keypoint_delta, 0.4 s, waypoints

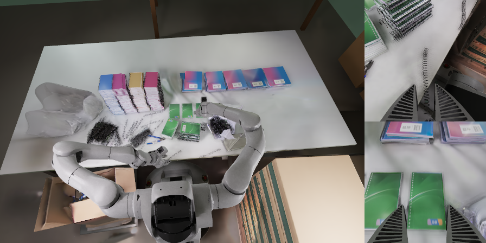R 130 1290 779, -2 89 46, 100 0 3, 87. L -112 1287 420, 37 88 29, 61 0 -79, 37. Camera 1310, -1 88 48, 100 1 0

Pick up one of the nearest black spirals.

R499448491507499500493499499 L501501499488500516511500485
